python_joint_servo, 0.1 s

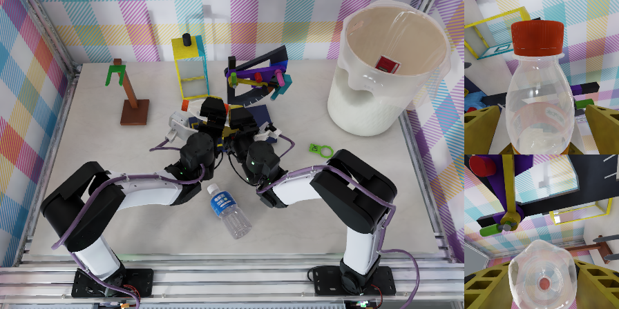R joints 48 106 44 68 25 103, 382 3 207, 92 37 8, -2 26 -97, 53. L joints -47 97 45 50 -41 -78, 389 51 220, 99 -10 -3, 1 -23 97, 90. Camera -166 -6 948, 50 1 -87, -1 -100 -1
right.servo_j([0.830, 1.852, 0.761, 1.185, 0.439, 1.790])
right.gripper.move(0.053)
left.servo_j([-0.827, 1.686, 0.785, 0.873, -0.723, -1.362])
left.gripper.move(0.090)

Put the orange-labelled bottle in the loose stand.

right.gripper.move(0.046)
left.gripper.move(0.084)
